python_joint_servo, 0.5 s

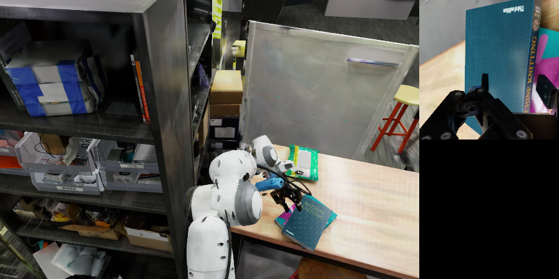R joints 0 45 -33 -86 -17 102 23, 474 -400 72, -62 -39 -69, 47 52 -71, 61. Camera -140 39 1052, 75 -9 -66, -12 -99 0
arm.servo_j([-0.002, 0.780, -0.582, -1.506, -0.291, 1.788, 0.407])
arm.gripper.move(0.061)

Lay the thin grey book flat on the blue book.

arm.servo_j([-0.003, 0.844, -0.562, -1.402, -0.266, 1.746, 0.420])
